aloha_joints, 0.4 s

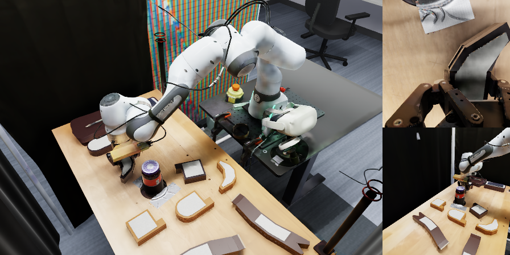R joints 18 54 -28 -82 31 129 74, 714 -35 21, -1 1 -100, 100 -6 -1, 52. Camera 882 754 940, -38 -63 -68, -85 52 0
[0.321, 0.949, -0.483, -1.424, 0.534, 2.244, 1.291, 0.59]

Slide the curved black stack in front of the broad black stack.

[0.384, 0.780, -0.590, -1.809, 0.652, 2.408, 1.553, 0.13]
